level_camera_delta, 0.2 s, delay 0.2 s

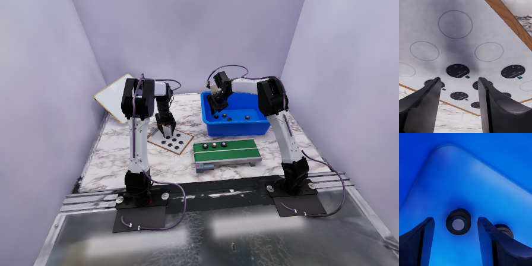R 99 665 906, -33 82 46, 82 1 58, 46. L -165 681 729, 0 100 -1, 95 1 32, 40. Camera 710, 0 68 73, 100 0 0

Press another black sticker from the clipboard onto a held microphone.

R505518497498499499501 L499517499499497501501
